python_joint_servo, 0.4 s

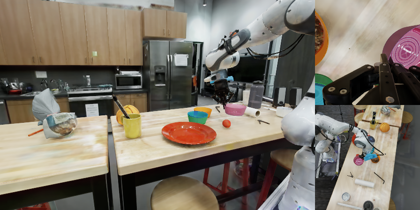R joints -27 -4 6 -121 -8 106 -129, 432 -203 90, -24 -6 -97, -91 -34 25, 2. Camera -40 654 330, 78 -58 -24, -60 -80 -1
arm.servo_j([-0.469, -0.071, 0.101, -2.106, -0.143, 1.844, -2.244])
arm.gripper.move(0.002)

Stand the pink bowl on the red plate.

arm.servo_j([-0.417, -0.138, 0.164, -2.154, -0.123, 1.803, -2.135])
arm.gripper.move(0.000)
